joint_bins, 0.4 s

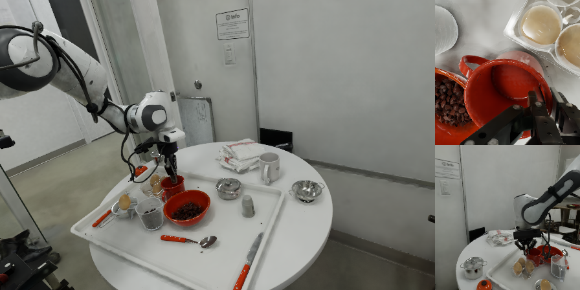R joints 17 59 -9 -77 4 128 65, 675 112 74, -14 -10 -99, 81 57 -17, 9. Camera 133 -518 585, 73 53 -43, 53 -84 -13

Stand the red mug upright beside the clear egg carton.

129 129 127 130 129 126 128 118
